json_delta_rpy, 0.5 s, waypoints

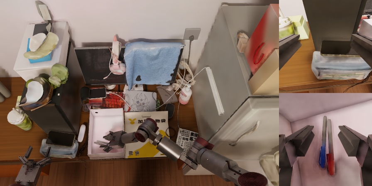R 374 158 53, 18 60 -78, 96 -29 -1, 45. L 321 459 185, 93 -6 -35, -8 -100 -5, 83. Camera -24 -15 1322, 49 -3 -87, -4 -100 1

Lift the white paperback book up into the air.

{"right": {"position": {"x": 93.3, "y": -110.6, "z": 100.5}, "rotation": {"roll": -6.0, "pitch": -10.5, "yaw": -31.0}, "grip": 0.56}, "left": {"position": {"x": -0.1, "y": 0.0, "z": -0.3}, "rotation": {"roll": 0.0, "pitch": 0.0, "yaw": 0.1}}}
